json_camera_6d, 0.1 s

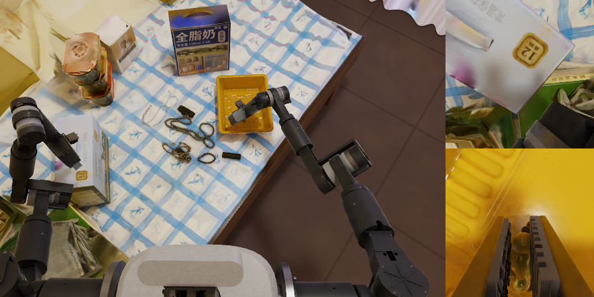R 72 -133 1511, -21 10 97, 83 -50 23, 9. L -468 24 1118, -1 43 90, 70 64 -30, 80. Camera 1345, 0 -43 -90
{"right": {"position": [0.072, -0.133, 1.511], "rotation": [-0.510, -0.860, -0.020, 0.834, -0.499, 0.234], "gripper": 0.009}, "left": {"position": [-0.468, 0.024, 1.118], "rotation": [0.710, -0.635, 0.304, 0.704, 0.644, -0.299], "gripper": 0.080}}

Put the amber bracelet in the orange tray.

{"right": {"position": [0.073, -0.131, 1.512], "rotation": [-0.510, -0.860, -0.020, 0.833, -0.500, 0.235], "gripper": 0.023}, "left": {"position": [-0.470, 0.023, 1.117], "rotation": [0.710, -0.635, 0.304, 0.704, 0.644, -0.298], "gripper": 0.080}}
